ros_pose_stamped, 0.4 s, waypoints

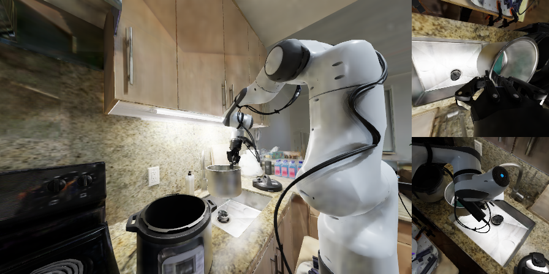R 435 -218 414, -2 36 -93, 2 93 36, 11. Camera 33 418 582, 70 -72 2, -72 -70 -3
pose: {position: {x: 0.4354, y: -0.2182, z: 0.4136}, orientation: {x: -0.010, y: -0.983, z: -0.185, w: 0.010}}
gripper: {position: 0.0105}

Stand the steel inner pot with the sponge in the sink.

pose: {position: {x: 0.4661, y: -0.2868, z: 0.2851}, orientation: {x: 0.001, y: -0.982, z: -0.189, w: 0.001}}
gripper: {position: 0.0000}
